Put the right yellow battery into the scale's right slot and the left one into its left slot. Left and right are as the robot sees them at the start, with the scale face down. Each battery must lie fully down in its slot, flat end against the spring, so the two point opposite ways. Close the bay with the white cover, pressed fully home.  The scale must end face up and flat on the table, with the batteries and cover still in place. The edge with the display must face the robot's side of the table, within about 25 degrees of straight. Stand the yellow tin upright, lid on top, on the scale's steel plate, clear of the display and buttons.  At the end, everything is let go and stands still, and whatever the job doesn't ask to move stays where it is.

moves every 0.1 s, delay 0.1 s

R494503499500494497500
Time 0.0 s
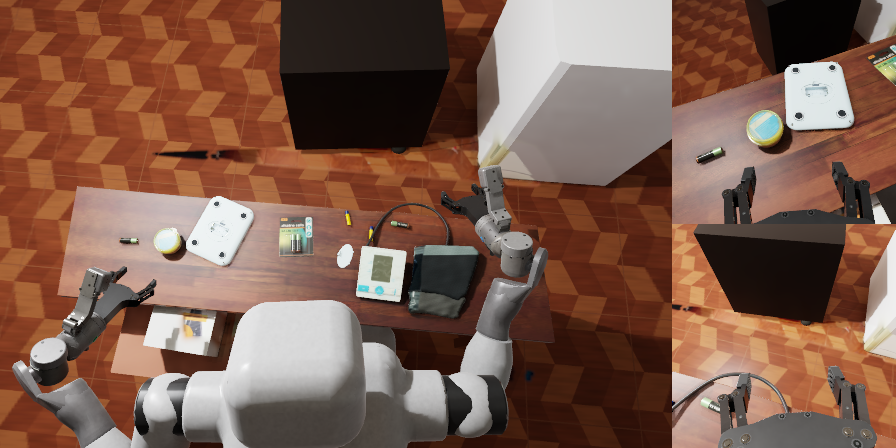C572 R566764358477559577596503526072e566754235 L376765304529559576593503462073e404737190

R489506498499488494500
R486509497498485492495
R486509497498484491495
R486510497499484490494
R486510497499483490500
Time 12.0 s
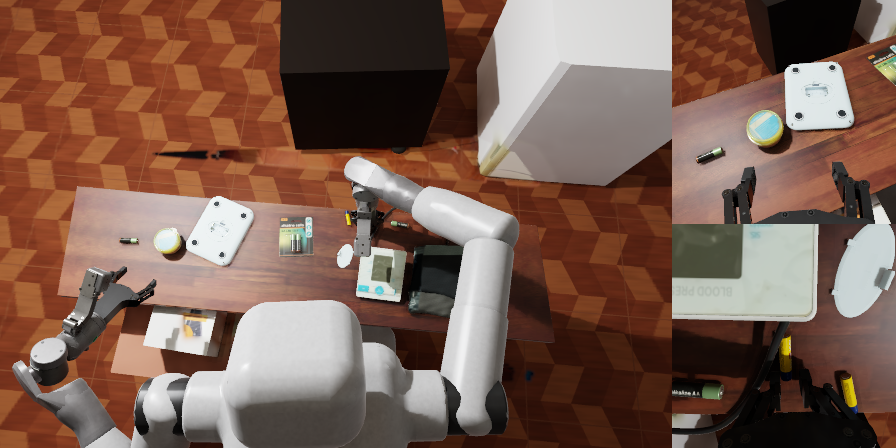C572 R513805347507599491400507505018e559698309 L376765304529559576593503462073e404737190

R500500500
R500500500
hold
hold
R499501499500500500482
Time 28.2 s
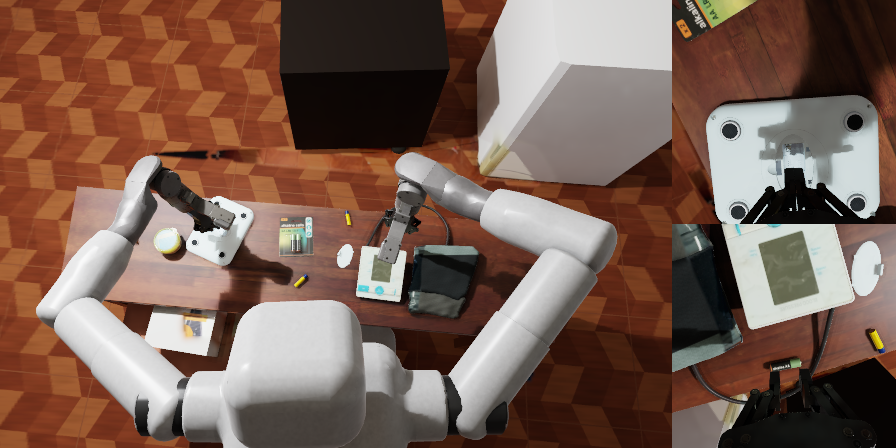C572 R530778335498600492406501533018e584671296 L411799344528595488459500409000e373709278

L498504500
L499504500
L501504500
L501504500
L500505499e501492504
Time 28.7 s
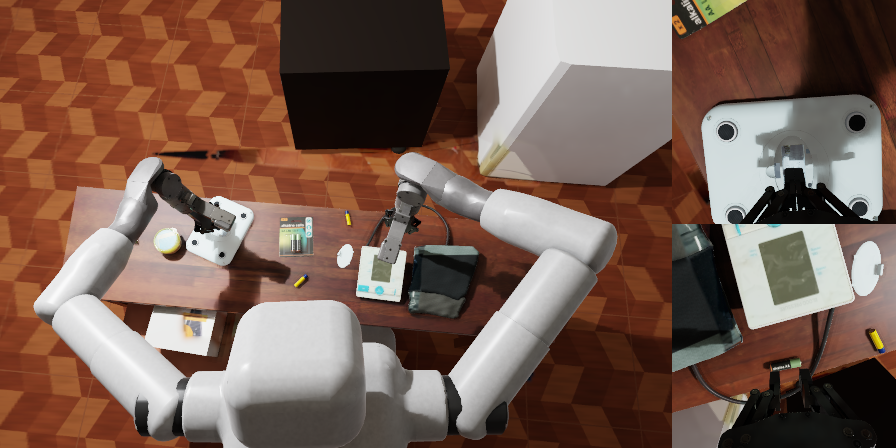C572 R530778335498600492406501533018e584671296 L411801344528595488459500409000e373707280

L500506499e501491505
L499505500
L501504500
L501504500
L501505500
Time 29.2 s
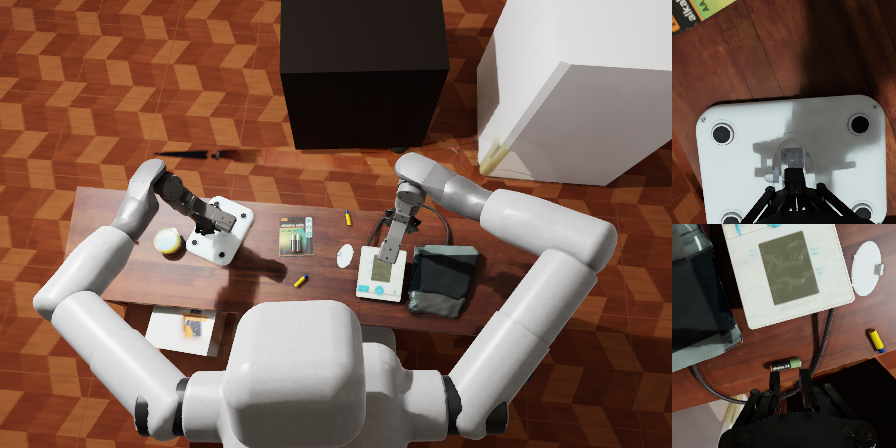C572 R530778335498600492406501533018e584671296 L410803344528595488459500409000e374705281

L501506499
L501505499e502493504
L500503499e501493504
hold
hold
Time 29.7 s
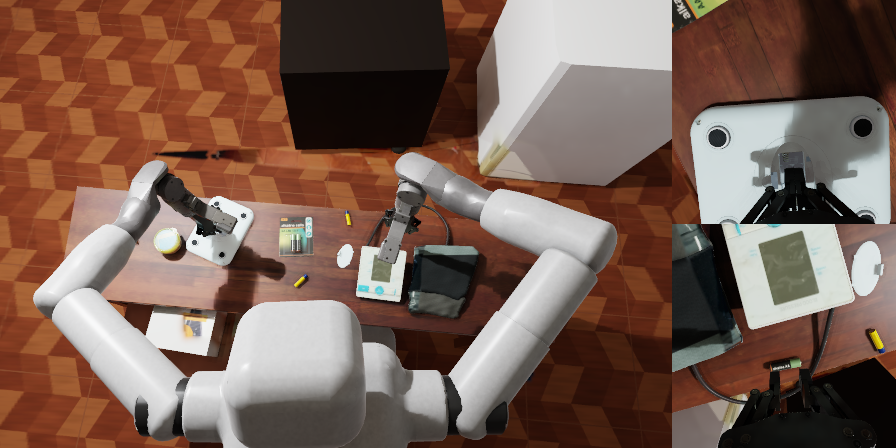C572 R530778335498600492406501533018e584671296 L411805343528595487459500409000e374704282

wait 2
L501500500500499500517
L501500500500499500517
L501500500500500500514
L501500500500500500511
L500500500500500500511
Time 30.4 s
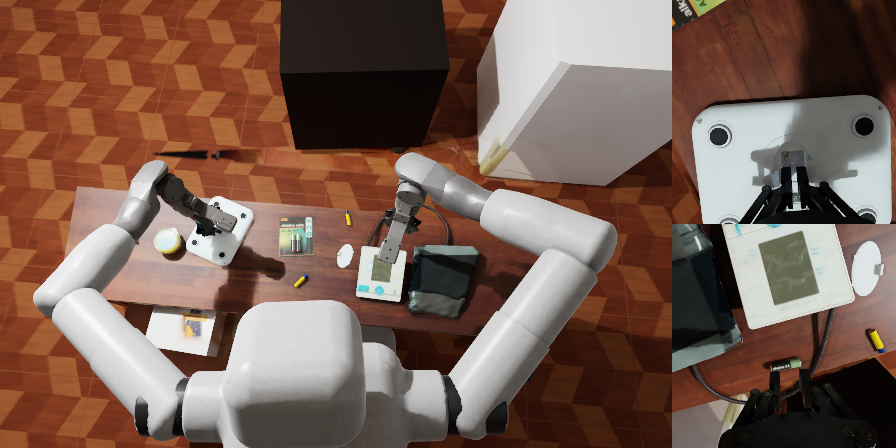C572 R530778335498600492406501533018e584671296 L410805344528595488459500409006e374703282

L500500500500500500511
L500494500500500500511
L500488500500500500511
L500475501500500499511
L500465502501499499511
L501475504502499500511
L501490504501500500511
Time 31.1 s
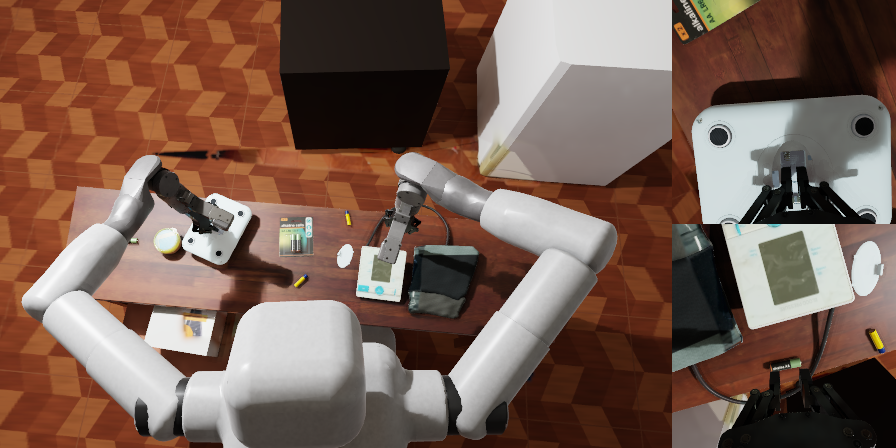C572 R530778335498600492406501533018e584671296 L410795343528595488460500408006e372700280

L501498501500500500511
L500498502500500500511
L500498502500500499511
L500498502501500499511
L499499502501499500511
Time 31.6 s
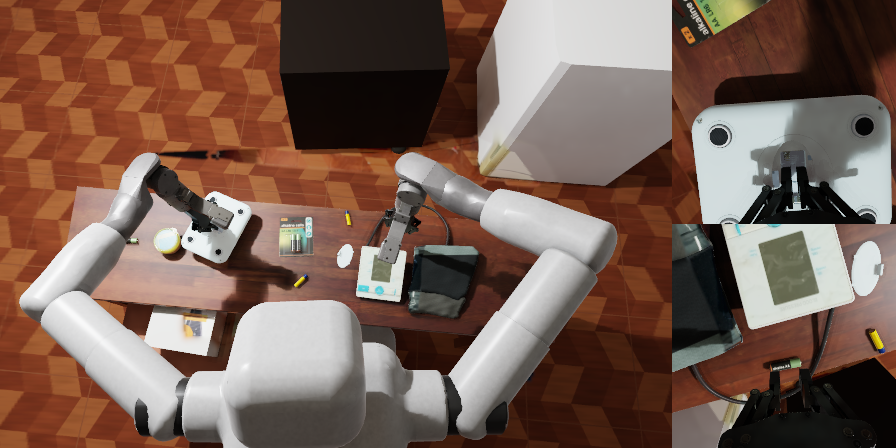C572 R530778335498600492406501533018e584671296 L411794343528595487459500409006e372700280

L499499501500500500511
L500499500500500500511
L500500501500500500511
L501500500500500500511
L500500500500500500511
L501499494500503500511
L503498488500506500511
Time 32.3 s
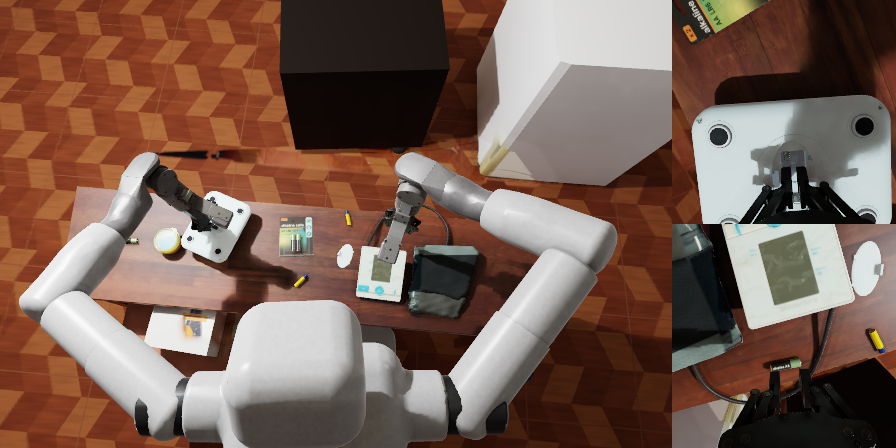C572 R530778335498600492406501533018e584671296 L411794343528595487458500409006e371699279

L503498485500507500511
L502499484500507500511
L500500490500505500511
L500499490499505500511e498489500
L501499487499506501511e498487500
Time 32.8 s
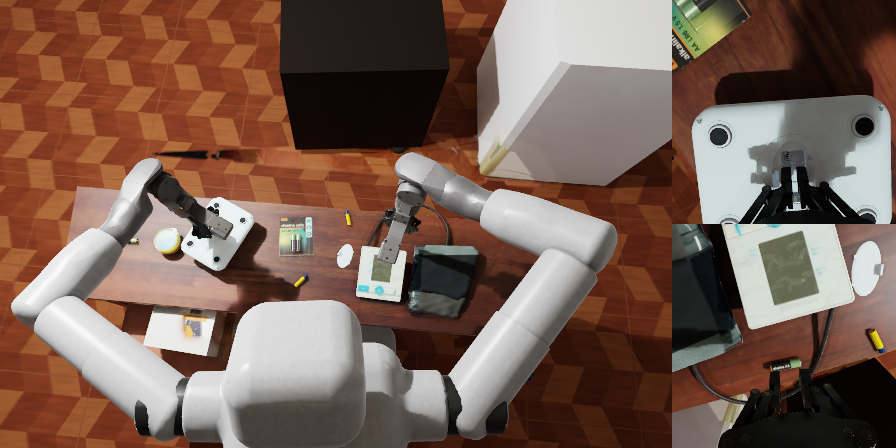C572 R530778335498600492406501533018e584671296 L412793337527595485450501414006e369698277

L501498484500507501511
L502498484500507500511
L502499484500507500511
L501500487500506500511
L501500486499507500511e499492499
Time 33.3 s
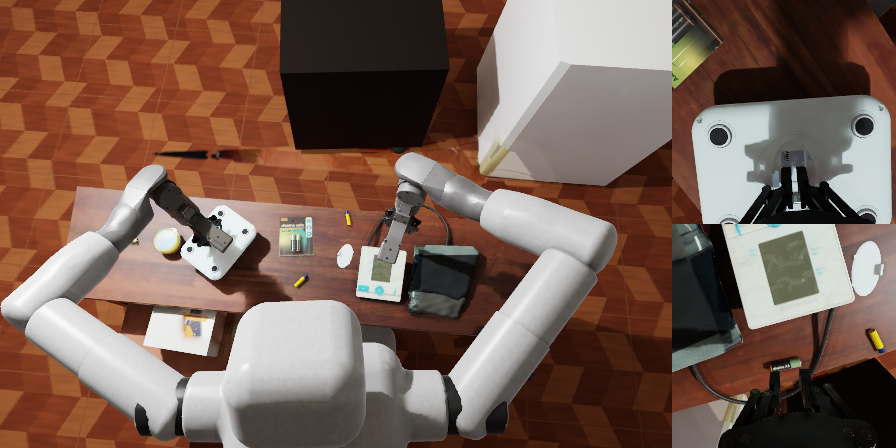C572 R530778335498600492406501533018e584671296 L414792330525595482439501420006e368694275

L501500485499508501511e499490500
L502500484500508501511
L503501484500508500511
L502501485499508500511
L501501487500513500511
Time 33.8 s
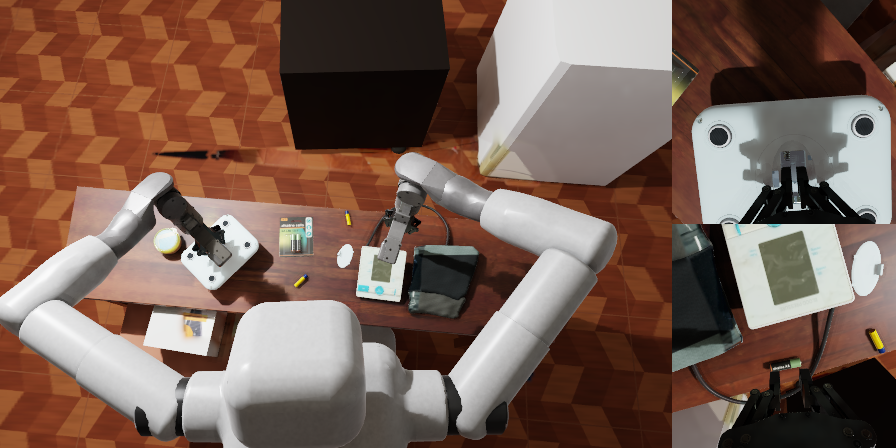C572 R530778335498600492406501533018e584671296 L415792323522595478429500430006e367692275

L500501489500517500511
L501502489499519500511e505493509
L501502490499519501511e507491511
L500502491500519501511
L501502490500519500511
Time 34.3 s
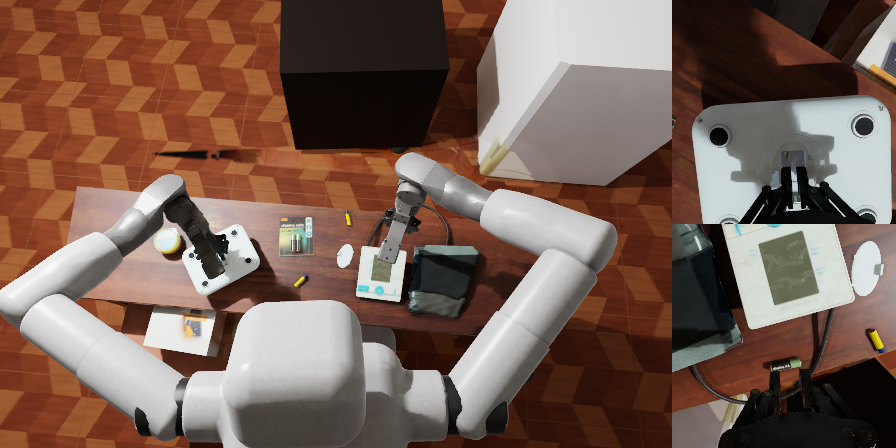C572 R530778335498600492406501533018e584671296 L416792319513595473410500456006e369690277

L502503489500520500511
L502503490500520500511
L502503489499519500511e507494509
L501504489499519500511e507493509
L500503490499520501511
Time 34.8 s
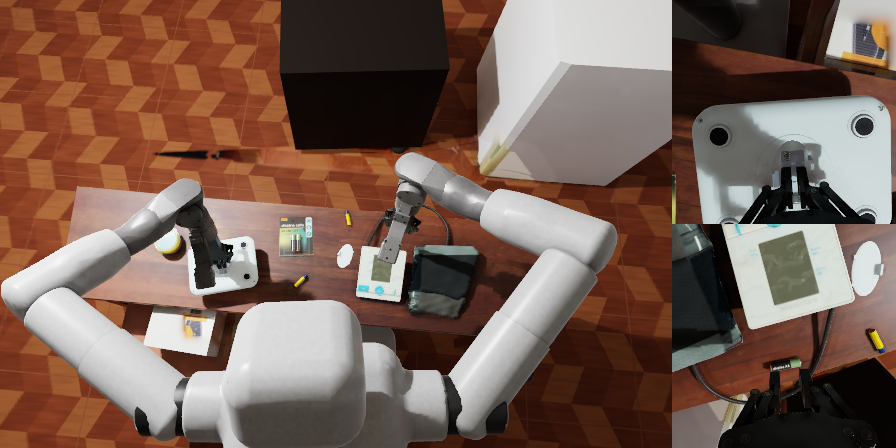C572 R530778335498600492406501533018e584671296 L417793314504595470400501490006e371689280

L501503490499519501511
L502503489500519500511
L502504489500519500511
L503504489499519500511
L502504489499520500511e505499506
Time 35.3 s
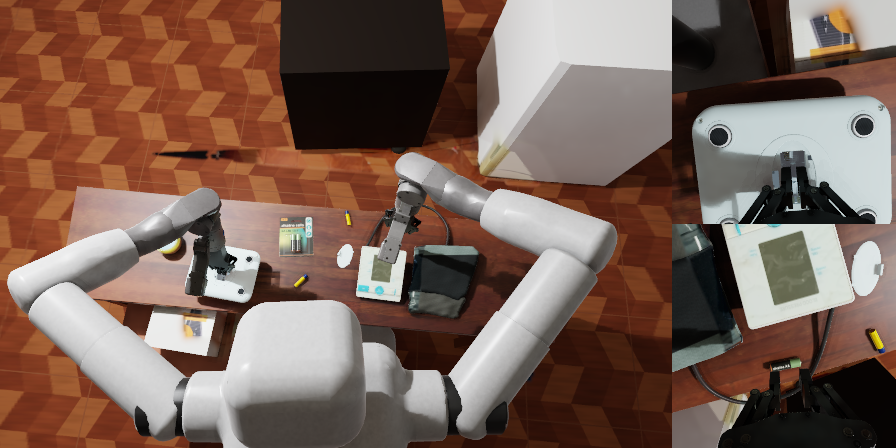C572 R530778335498600492406501533018e584671296 L417795310492595471403499525006e373689283

L502504489499520500511e504499505
L501503488499519500511
L502503489499519500511
L503503488499519500511
L503504489499519500511
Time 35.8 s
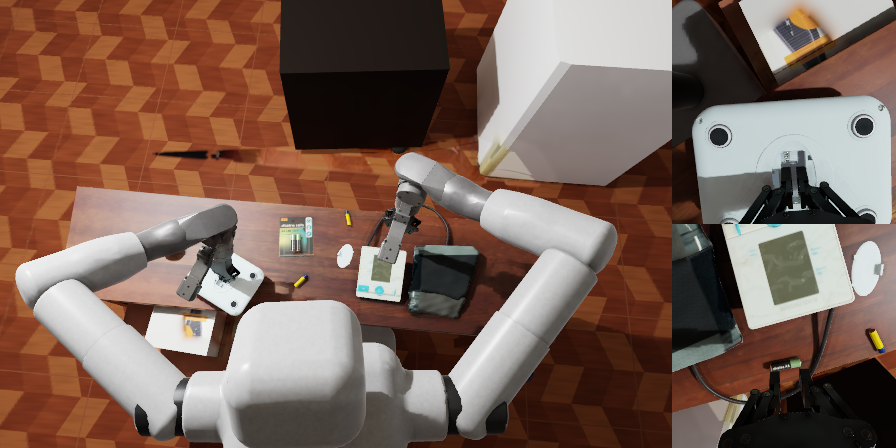C572 R530778335498600492406501533018e584671296 L417796306482595475418499557006e374689285

L503504489499518499511
L500501492499512500511
L498501493499510501511
L499502494500512501511
L500502492500513501511
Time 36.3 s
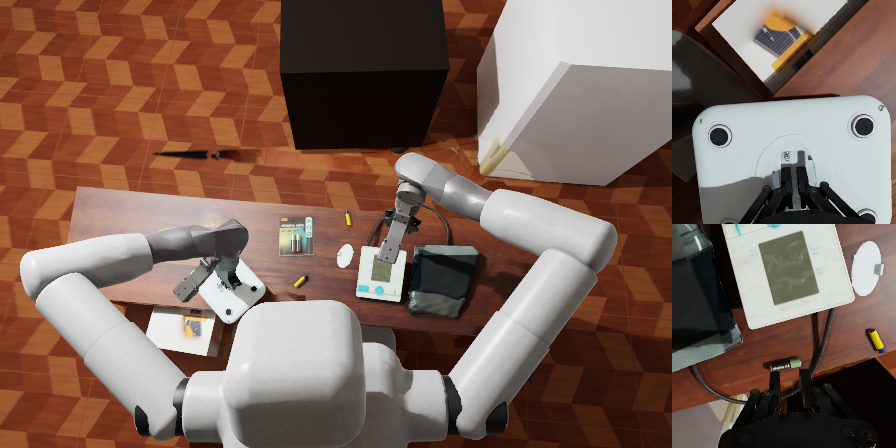C572 R530778335498600492406501533018e584671296 L419797303478595480434500575006e377686287

L499501494499508501511
L499501494499507500511e507491506
L499501496500508500511e506491505
L499501494500509501511
L499502495500510501511
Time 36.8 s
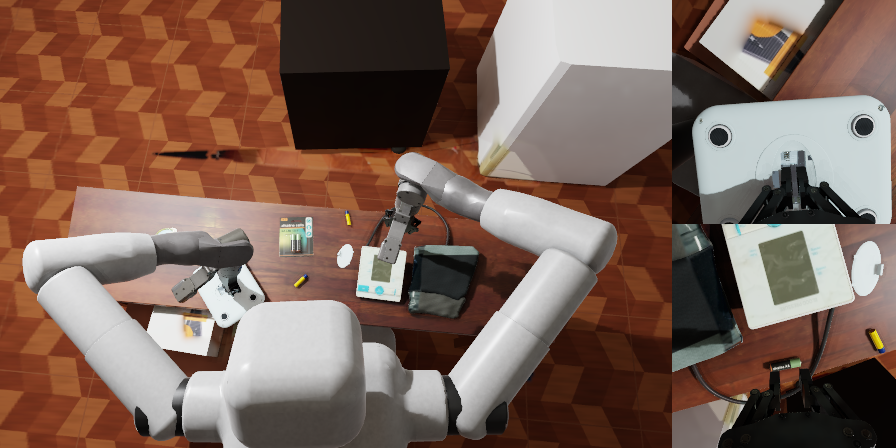C572 R530778335498600492406501533018e584671296 L419798302475595483445500583006e379683289

L499502495499506500511
L500502494499506500511e507493505
L500502495499508500511e509491507
L499501494499510501511
L499502494500509501511
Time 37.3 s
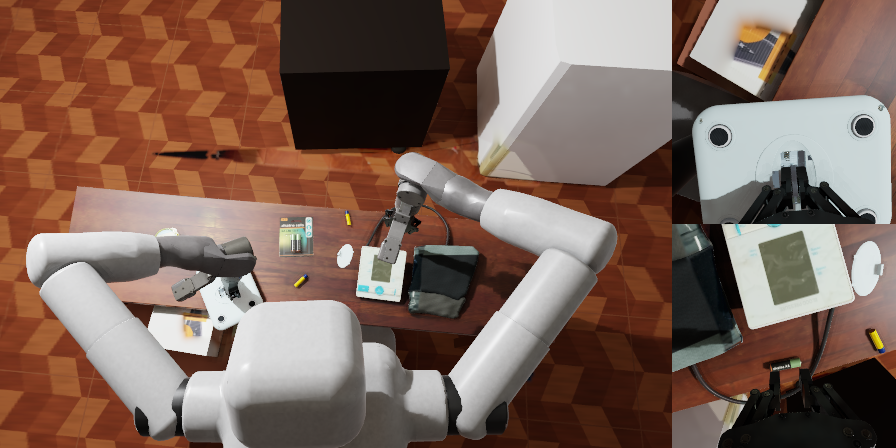C572 R530778335498600492406501533018e584671296 L419798300473595487457500590006e381681291

L499501495500506501511
L499501495499506500511
L499502495499508500511
L499502494499509501511e508493506
L499501495500506501511e508494505
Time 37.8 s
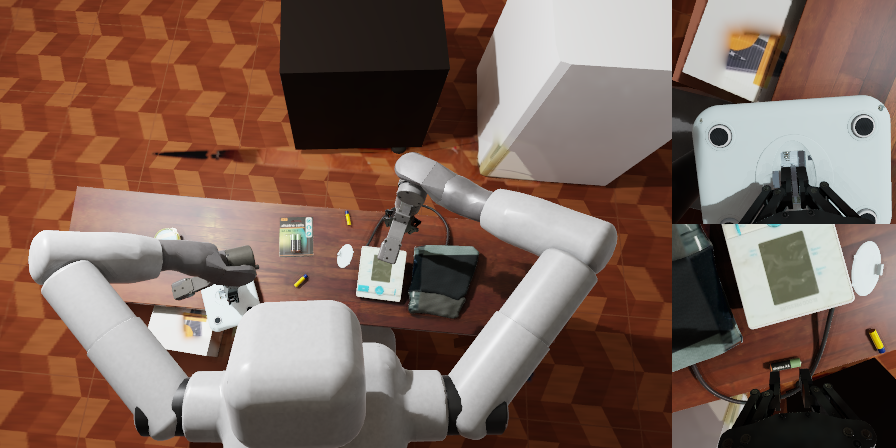C572 R530778335498600492406501533018e584671296 L420799298471595491471501596006e382681292

L499500498500502501511
L499501499500500500511
L499501500500500500511
L498501500500500500511
L498501499500500500511
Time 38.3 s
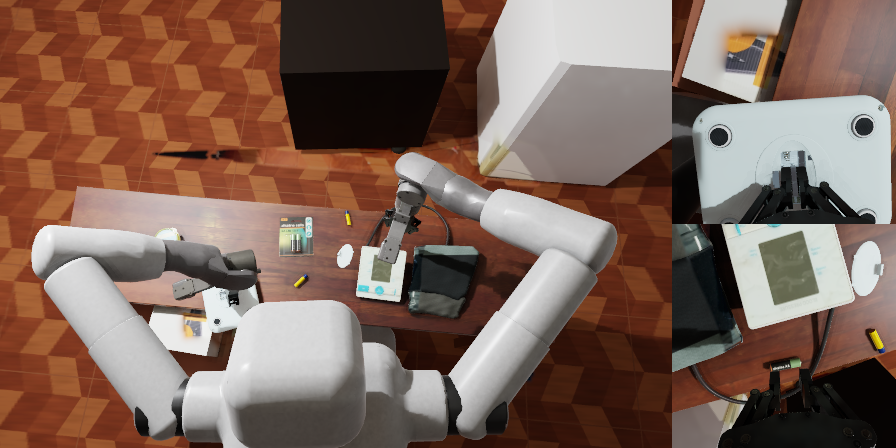C572 R530778335498600492406501533018e584671296 L420799298471595492473500596006e384679293

L499500500500500500511
L500500500500500500511
L500500500500500500511
L500503500500500500511
L500505500500500500511
L500505499500500500511
L500505500500500500511
L500505500500500500511
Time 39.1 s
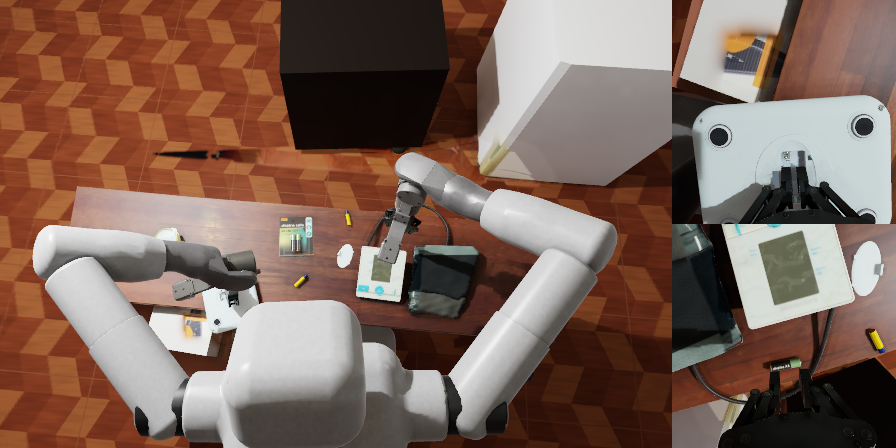C572 R530778335498600492406501533018e584671296 L420801298471595492472500596006e384680293

L499504500500500501511
L499504499499500501511
L500505499499500500511
L500505500500500500511
L500505499500500500511
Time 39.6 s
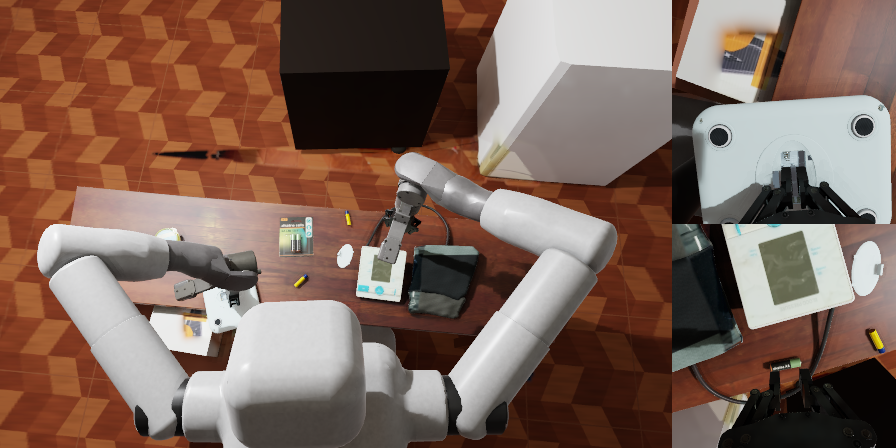C572 R530778335498600492406501533018e584671296 L420802298471595491472500596006e385681294

L500505499500500500511
L500505500500500500511
L500503500500500500511
L500502500500500500511
L500503500500500500511
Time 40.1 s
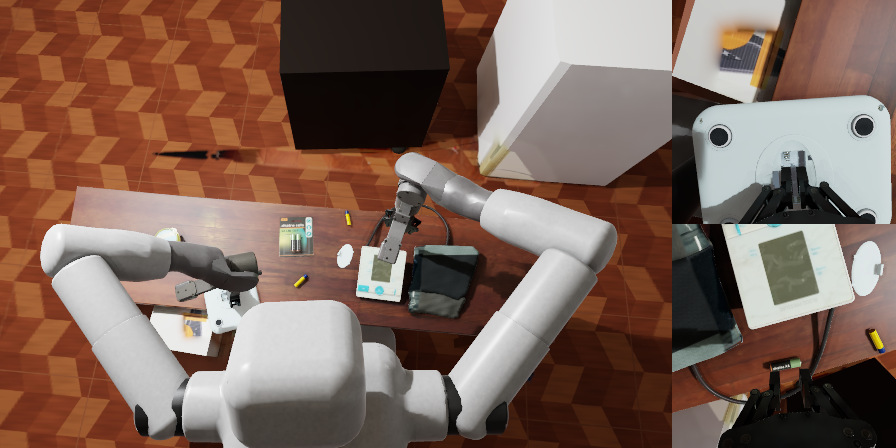C572 R530778335498600492406501533018e584671296 L420804298471595491472500596006e385683295

L500502500500500500494
L500501500500500500494
hold
hold
hold
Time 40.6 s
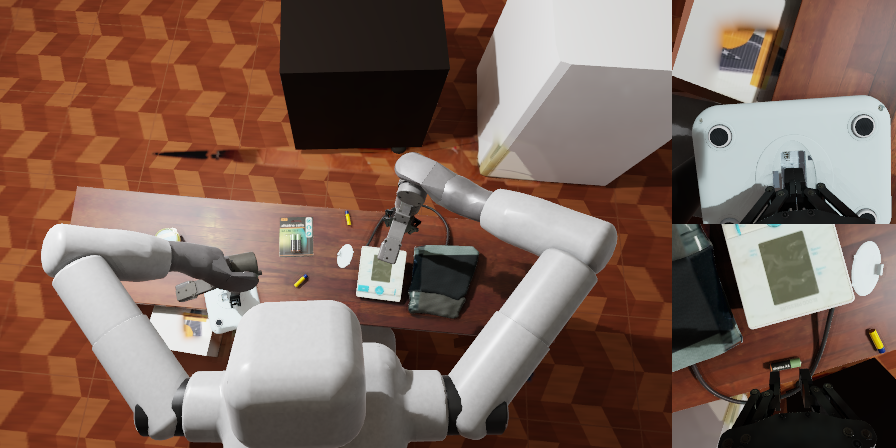C572 R530778335498600492406501533018e584671296 L420805298471595491472500596000e385682294

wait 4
L500492500
L500484500
L500470500500500500519
L501460500500500500519
L502473502501500499515
L502490502
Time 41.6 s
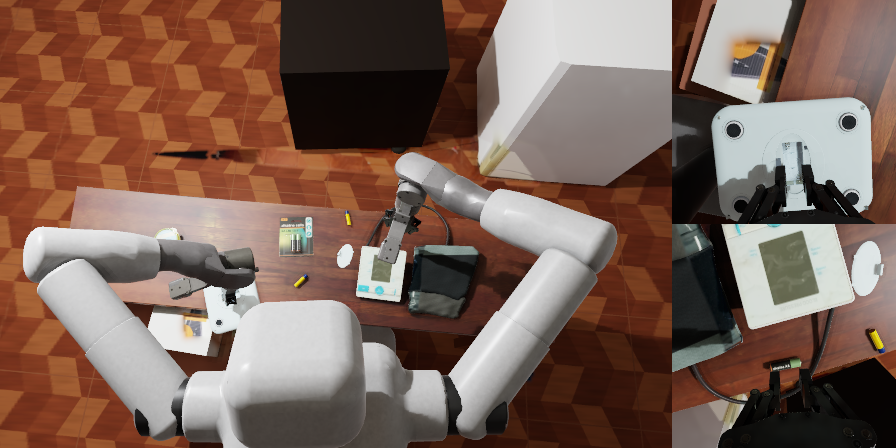C572 R530778335498600492406501533018e584671296 L420792298471595492472500596018e382676291

hold
hold
hold
L502500500e502500502
L505501502499498500500e506500505
L509503506500497500500e511501509
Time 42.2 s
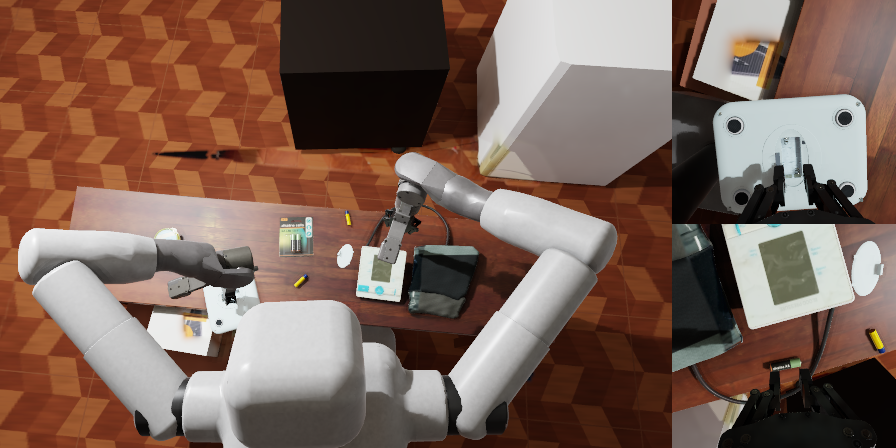C572 R530778335498600492406501533018e584671296 L420792298471595490471501596018e383675292

L515505511501495500500e516502512
L520506512500494499500e521502515
L525507515501493499500e525503516
L529508516501491499500e528504517
L535509516502490499500e532506517
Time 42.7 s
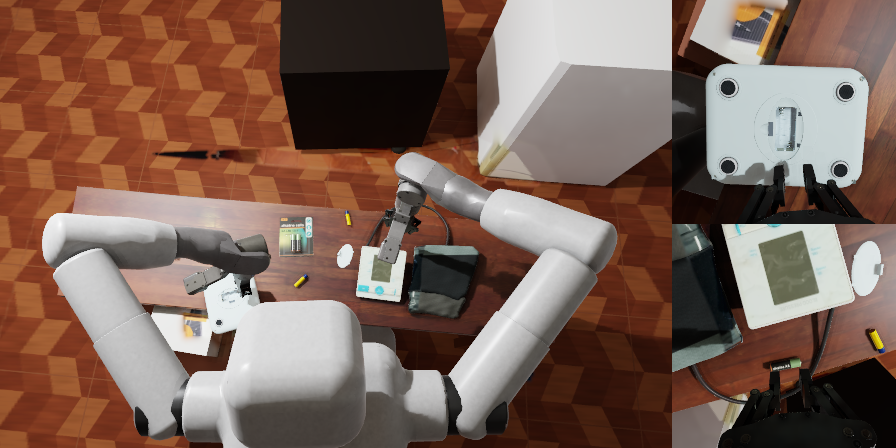C572 R530778335498600492406501533018e584671296 L431795304474596487459501591018e393676299

L539508516502490499500e534507517
L542508513502490499500e535507515
L543507512502489499500e535508513
L544506509501489499500e535508511
L543505506501489499500e533508509
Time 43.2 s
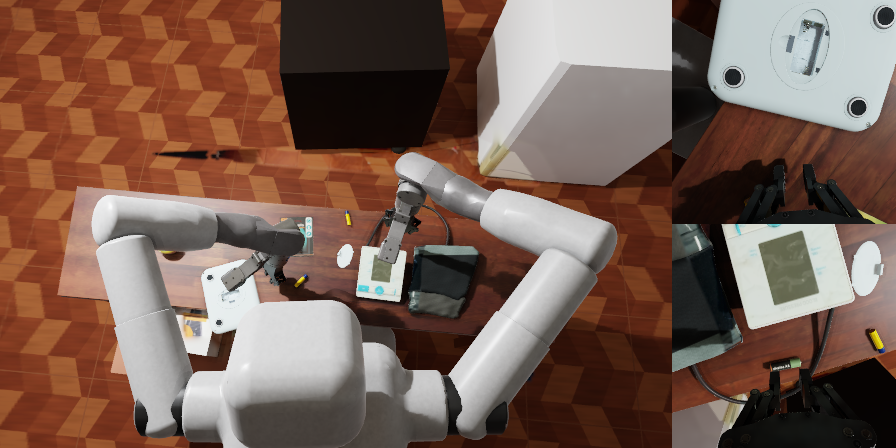C572 R530778335498600492406501533018e584671296 L452799310478596485441499581018e409679306

L541505503500491499500e530508506
L536504501500492499500e527508504
L531502500500493499500e522506503
L523501499500495499500e516504502
L514501499500497500500e510503501
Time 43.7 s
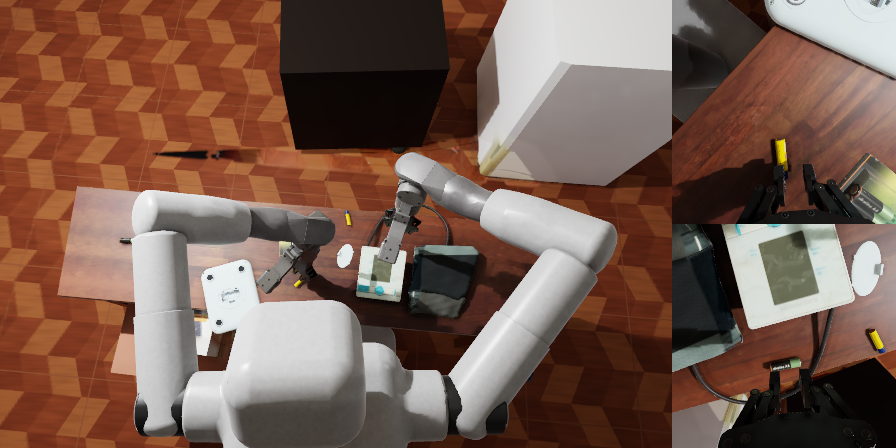C572 R530778335498600492406501533018e584671296 L467800311482597482430500572018e421682309

L506501500e505502500
L503501500
hold
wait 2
L501502499
L501503499
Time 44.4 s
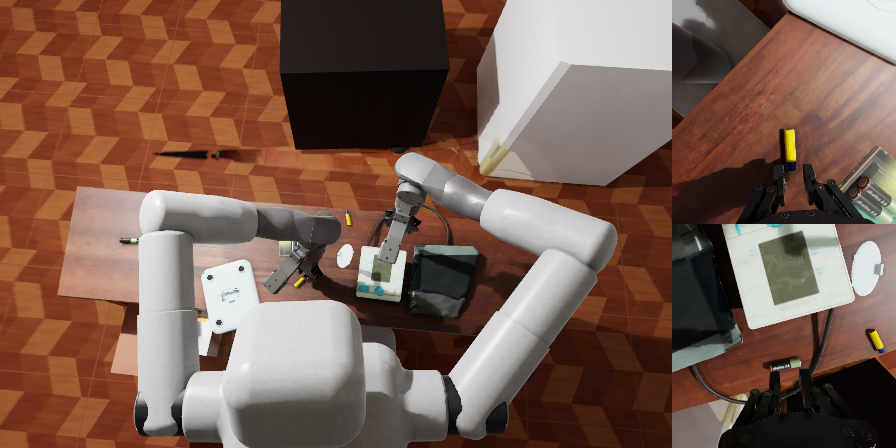C572 R530778335498600492406501533018e584671296 L469800311482597482429500571018e423683309

L500504500
L500505501e491514500
L500505500500499500500e489516500
L501503498
L501503499
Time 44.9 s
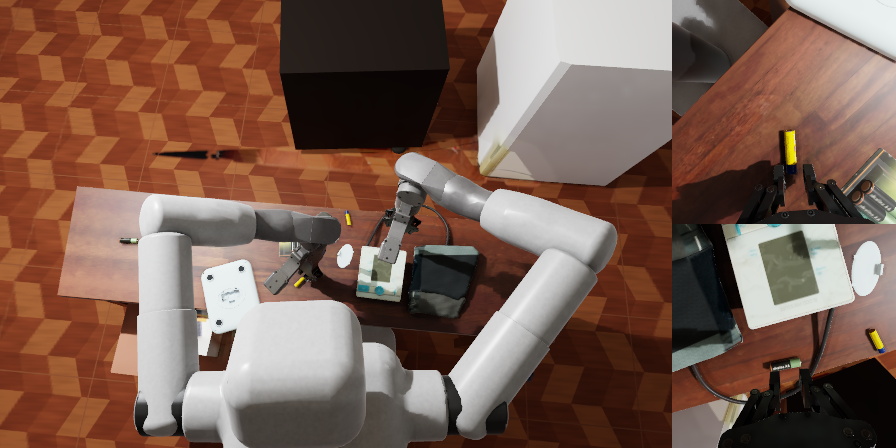C572 R530778335498600492406501533018e584671296 L470802311482597482429500570018e421687309

L500504500
L499504500
L500503500
L500504500e495508499
L500505500e495509499
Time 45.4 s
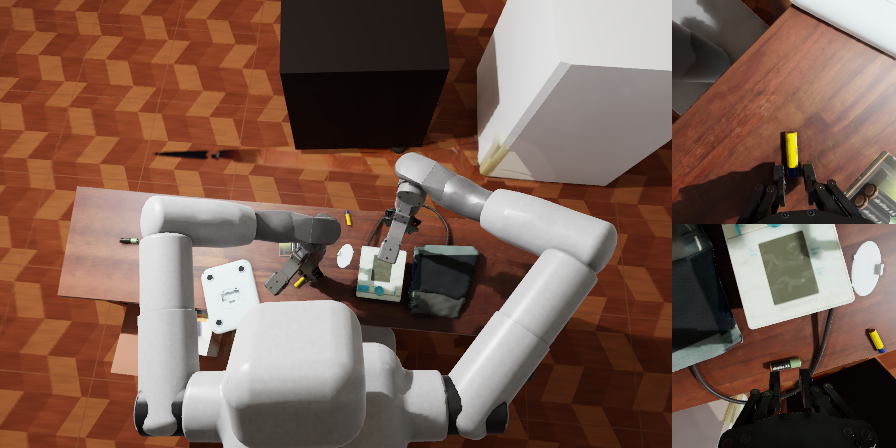C572 R530778335498600492406501533018e584671296 L470804311482597482429500570018e421689309

L500504499
L499503500
L499503500
L499504500
L500500500
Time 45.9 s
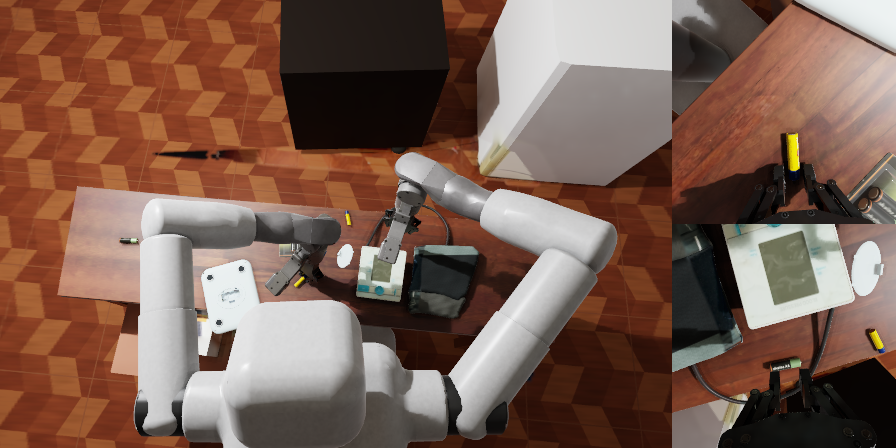C572 R530778335498600492406501533018e584671296 L470805311482597482429500570018e420691309

hold
hold
hold
L499500500500500500482
L499500500500500500482
L499499500500500500491
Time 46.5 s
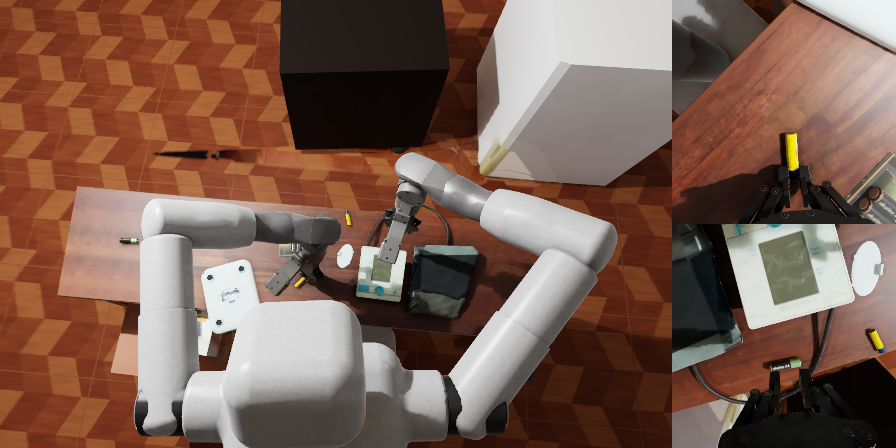C572 R530778335498600492406501533018e584671296 L470805311482597482428500570009e420691309

L500499500500500500492
L500500500500500500492
hold
L500494500
L500488500
L500473501
L500462501
L501457503
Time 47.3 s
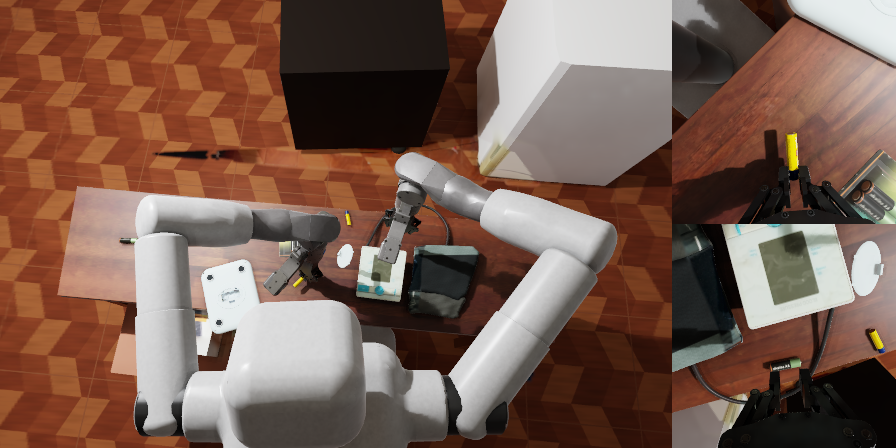C572 R530778335498600492406501533018e584671296 L470796310482596481428500569009e419685309

L501457503
L501474502
L501490502
hold
hold
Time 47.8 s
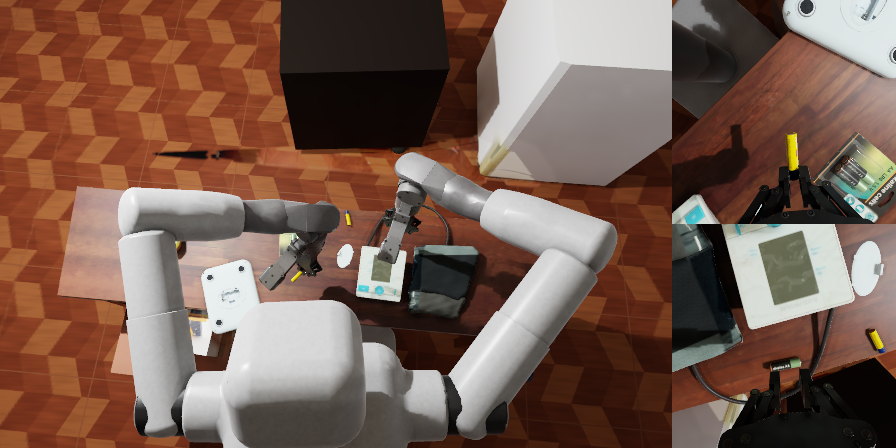C572 R530778335498600492406501533018e584671296 L470785311482597481428500570009e417675308

hold
L500500500e499500500
L498501502500501499492e497501500
L495502503501502499492e493501499
L492504504501502498492e489502499
L490506504501502497492e486503498
L486507504502502497492e483504497
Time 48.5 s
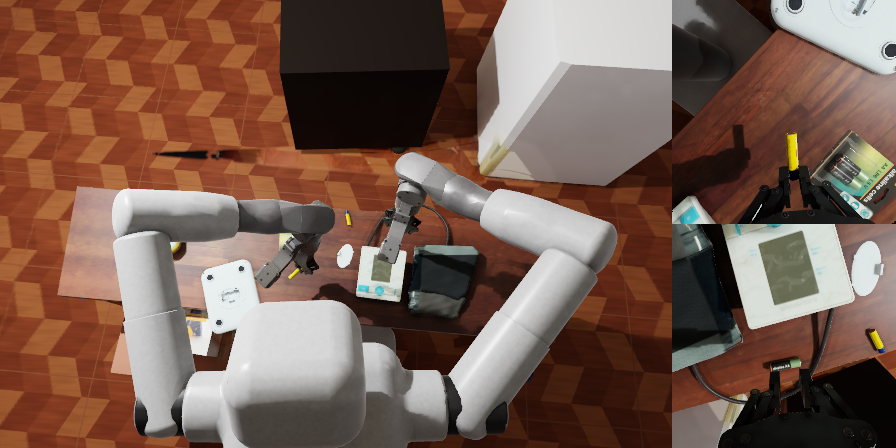C572 R530778335498600492406501533018e584671296 L467786313484598485431500572009e413676307

L484508503502503497492e480504496
L483508503501504497492e478505495
L481509502501504496492e476506494
L480509500501505496492e474506492
L479509498501505496492e473506491
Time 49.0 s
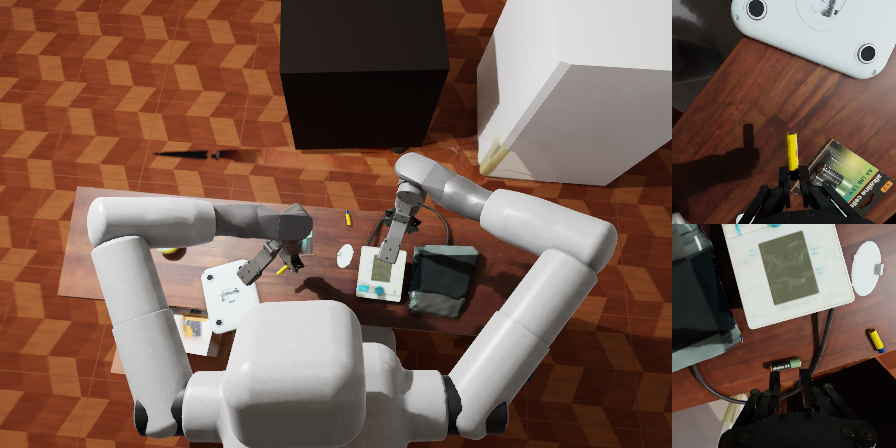C572 R530778335498600492406501533018e584671296 L459790316489599490436501577009e403677304

L478509497501506496492e473506489
L477509495501506496492e472507488
L477509492501506496492e472507486
L477509490501507497492e472507485
L478508489500507497492e473508483
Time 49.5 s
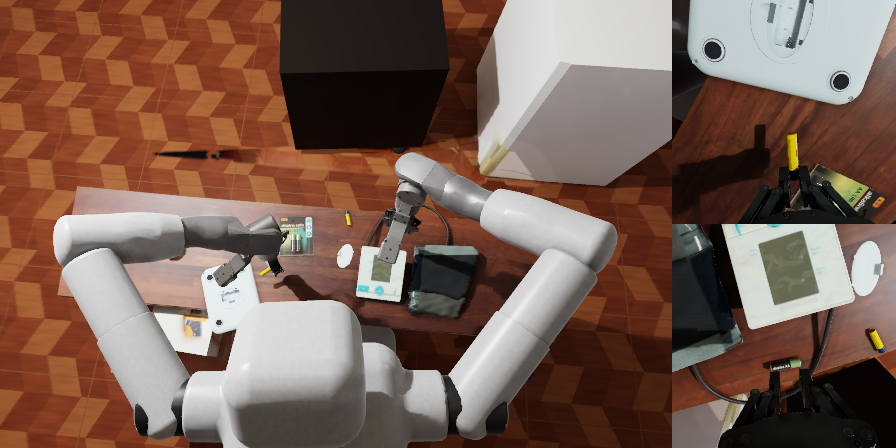C572 R530778335498600492406501533018e584671296 L447794315496600496447501585009e388681296

L478507486500507497492e473508482
L478506485500506498492e474507481
L480506484500506498492e476506480
L481505484500507498492e478506480
L482504483499506498492e479506479
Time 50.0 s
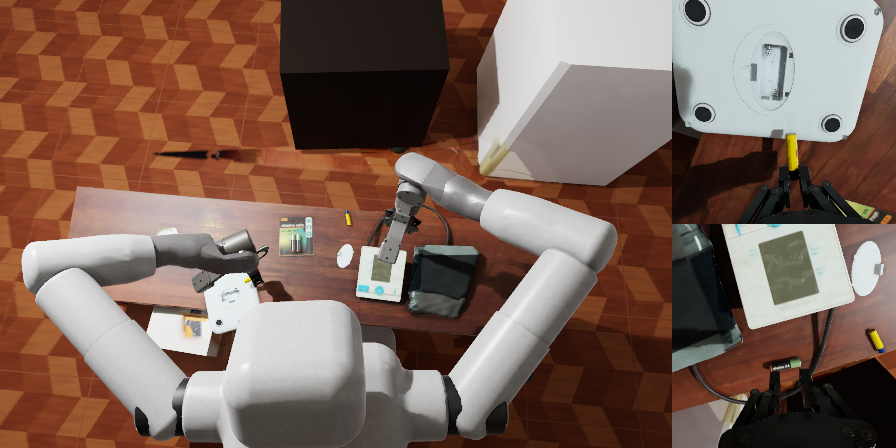C572 R530778335498600492406501533018e584671296 L437796309500600499459501591009e376684287

L483504484499506499492e481505480
L484504484500505500492e483505481
L485503484500505500492e485504481
L487502485500505500492e487503482
L489501487500503500492e489503484
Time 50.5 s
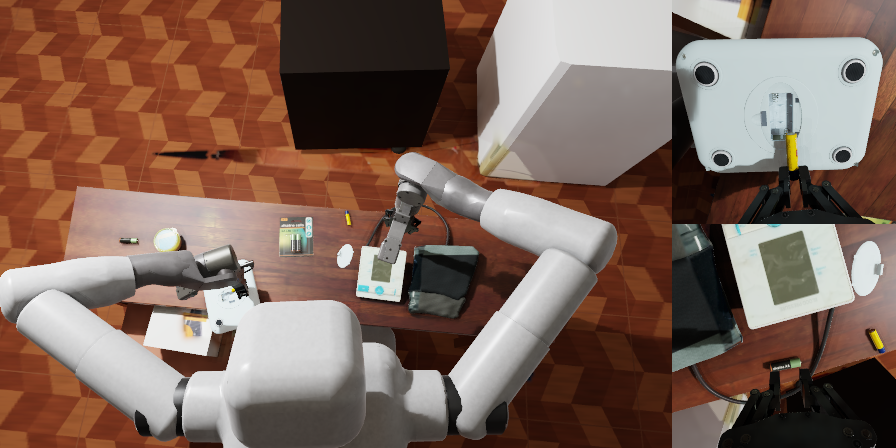C572 R530778335498600492406501533018e584671296 L430797303500600500468500595009e369686278

L491501488499503500492e491503486
L492502490e493502489
L494501493500501500492e495501492
L496501495e497501495
L499501497e499501498
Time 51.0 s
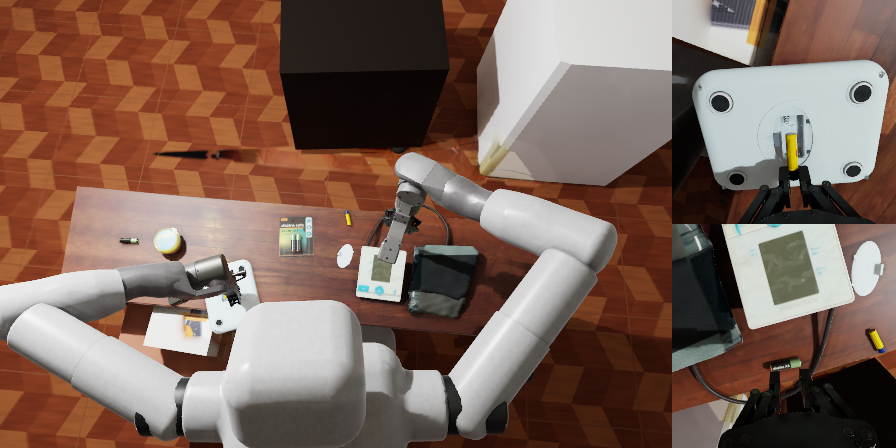C572 R530778335498600492406501533018e584671296 L426798299500600500472500596009e365687272

hold
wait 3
L501502499
L501503500
L500504500
L500505501
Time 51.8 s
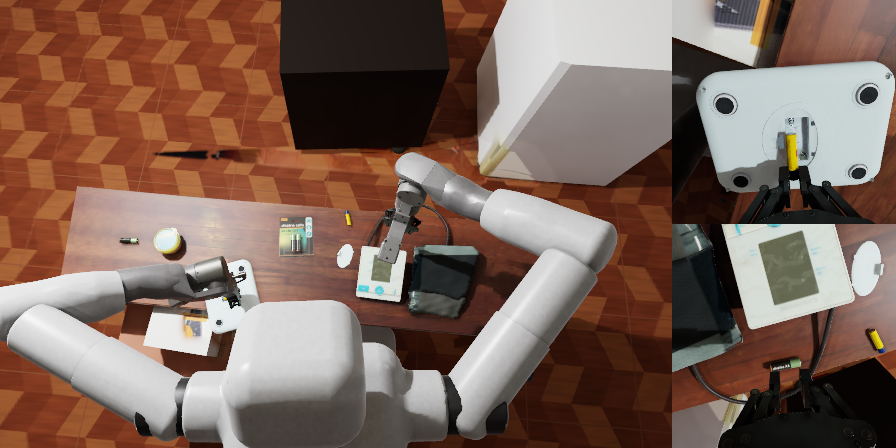C572 R530778335498600492406501533018e584671296 L427799298501600500472500596009e365687272

L500504500
L500504500
L500504501
L499504501
L498503501
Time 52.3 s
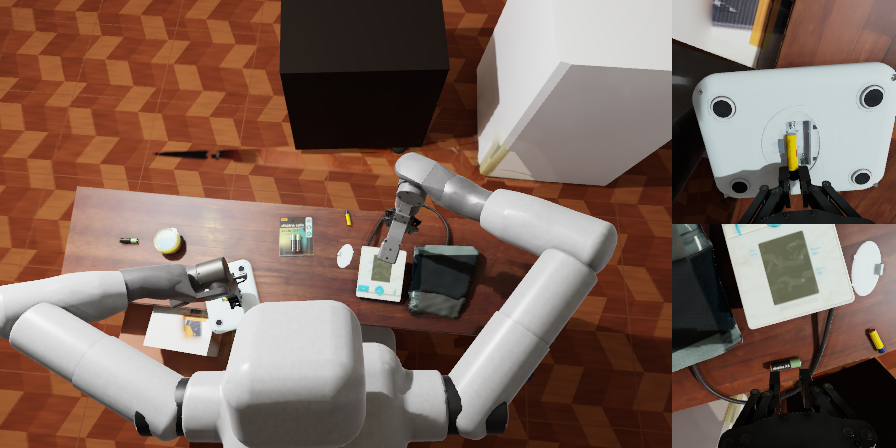C572 R530778335498600492406501533018e584671296 L427801298501600500472500596009e366688272

L497503500
L496503499
L495503499
L496503499
L498504500
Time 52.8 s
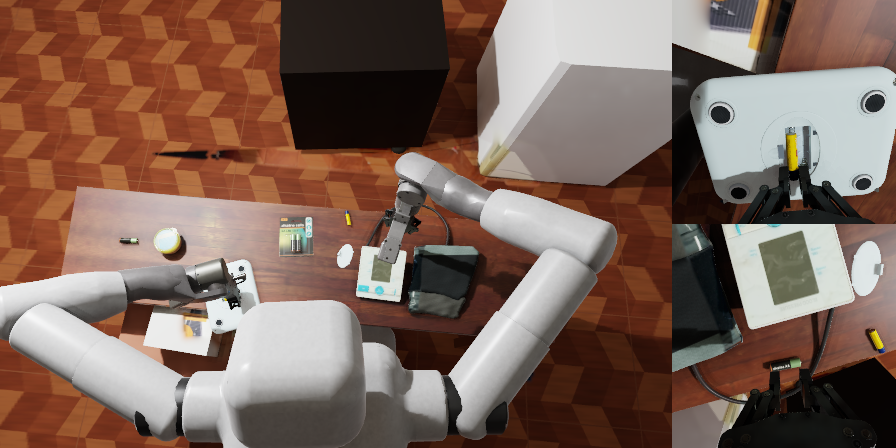C572 R530778335498600492406501533018e584671296 L426802298501600500472500596009e366688272

L499504500
L499504500
L499504500
L500500500
L500500500
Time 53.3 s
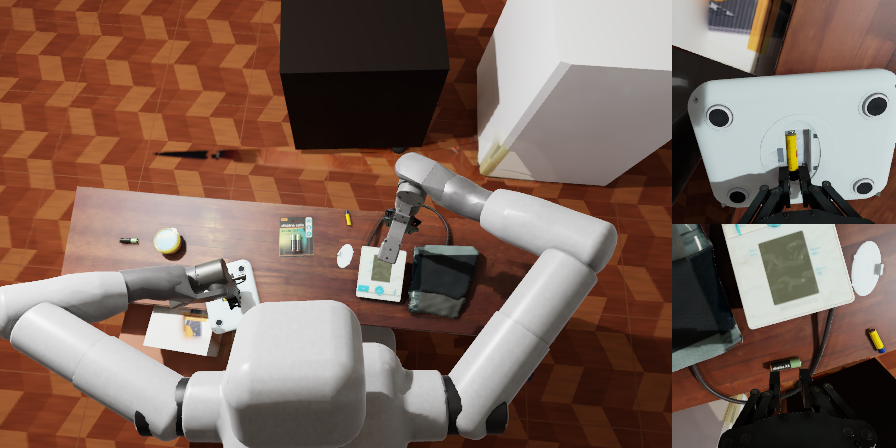C572 R530778335498600492406501533018e584671296 L426803298501600501472500596009e366689272

hold
hold
L500500500500500500514
L500500500500500500507
L500500500500500500505
hold
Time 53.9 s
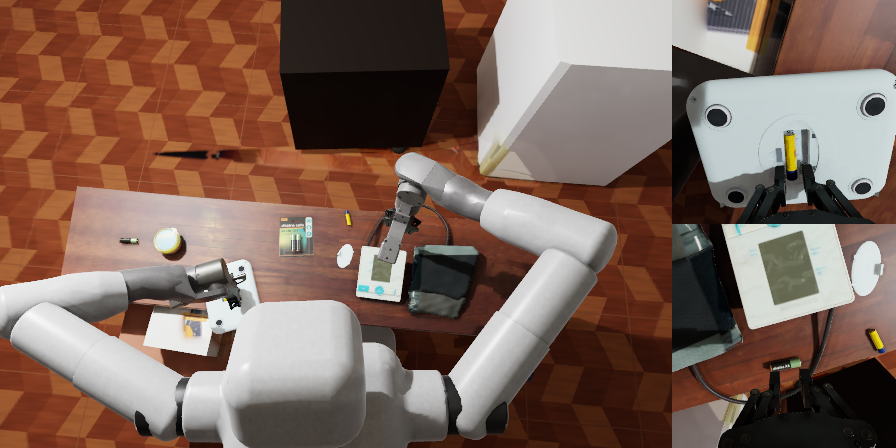C572 R530778335498600492406501533018e584671296 L426802298500600501472499596016e366689272

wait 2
L500496499
L500491499
L501493501499500503484
L501497504499500507484
L503499506499501508493
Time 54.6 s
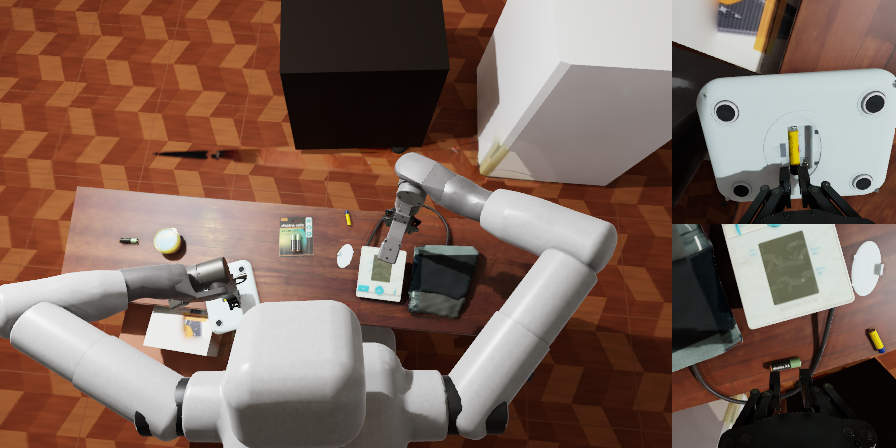C572 R530778335498600492406501533018e584671296 L426800298496600498472500596000e367688275

L504500504499500508500
L503500504499500506500
L503501504499500506500e517496520
L502501504499500507500e523491525
L501500507500501509500
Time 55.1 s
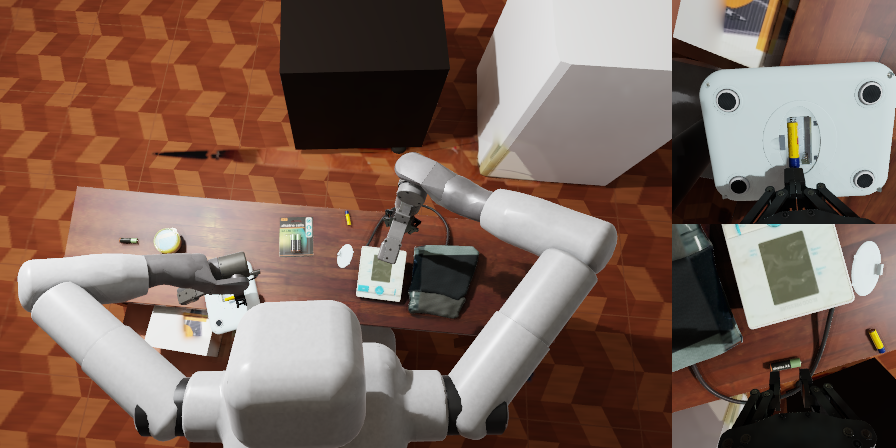C572 R530778335498600492406501533018e584671296 L428801298486599494471501596000e374690284

L501499507499501509500
L501499506499501506500e525487520
L498499506501501503500e513489510
L497499504
L499500502
